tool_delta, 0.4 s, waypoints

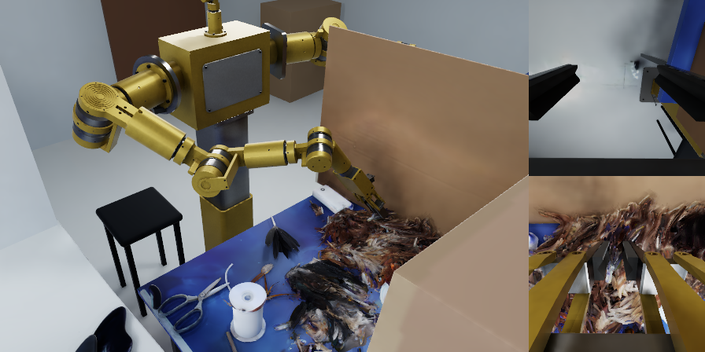R 357 834 1022, 57 80 17, 54 -21 -81, 18. L 481 823 1365, 2 100 2, -74 2 -68, 91. Camera 966, 0 56 83, 100 0 0

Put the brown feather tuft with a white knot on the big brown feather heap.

R496500508500500500496 L500500500
